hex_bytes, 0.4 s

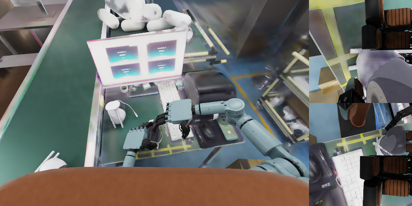R 87 625 325, 23 96 -18, 81 -29 -51, 122, tips -78 -50 122, -115 -188 106, -89 -199 102, -14 -81 61, 6 -92 53. L -9 727 331, 60 80 -3, -15 15 98, 79, tips -68 67 111, -94 165 114, -68 172 112, -12 82 61, 8 92 53. Base. Camera 776, -1 79 62, 100 1 0

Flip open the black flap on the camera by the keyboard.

7DF8147F6800800800264800800800800800800800800800800800800800800800800800800800800800C47800800800800800800800800800800800800800800800800800800
